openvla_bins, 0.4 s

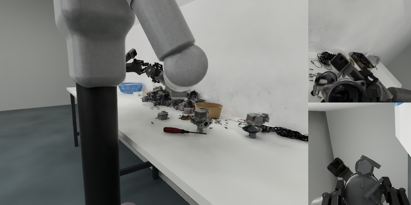R -1 -155 942, -35 -33 88, -14 94 30, 53. L -32 -180 934, 91 1 -41, -32 -61 -73, 19. Camera 259, 0 -98 -19

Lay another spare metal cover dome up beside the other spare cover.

130 134 124 122 127 114 126 103 120 155 128 128 128 69
